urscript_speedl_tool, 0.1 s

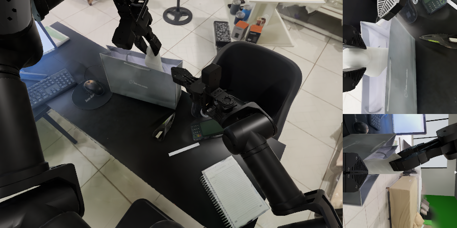R 11 512 485, -61 20 76, 78 0 63, 0. L -75 471 551, 20 95 25, -93 10 37, 35. Camera 763, 0 86 51, 100 0 0

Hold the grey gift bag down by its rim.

speedl(in_tool([0.000, 0.000, 0.000, 0.00, 0.00, 0.00]), a=5) # right
rq_move(255) # right
speedl(in_tool([0.053, 0.028, 0.163, 0.15, 0.21, 0.02]), a=5) # left
rq_move(255) # left
